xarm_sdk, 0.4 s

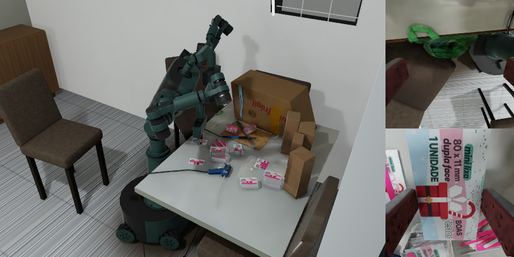R 336 -82 88, -1 0 -100, 10 100 0, 48. L 349 308 219, 2 -2 -100, -45 -89 1, 78. Base. Head -8 63. Camera 578 -1673 1271, -14 81 -56, 98 18 0
right.set_servo_cartesian([336.1, -82.2, 87.5, 179.8, -0.5, 174.5])
right.set_gripper_position(479)
left.set_servo_cartesian([348.7, 308.3, 218.9, 179.6, -1.6, -27.0])
left.set_gripper_position(768)
base.move(0.0, 0.0, 0.0)
head.move(-8.0, 63.0)

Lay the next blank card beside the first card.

right.set_servo_cartesian([333.6, -97.5, 41.9, 179.8, -0.4, 175.1])
right.set_gripper_position(456)
left.set_servo_cartesian([348.6, 308.5, 218.8, 179.7, -1.5, -27.0])
left.set_gripper_position(771)
base.move(-0.1, 0.0, 0.0)
head.move(-7.9, 62.9)
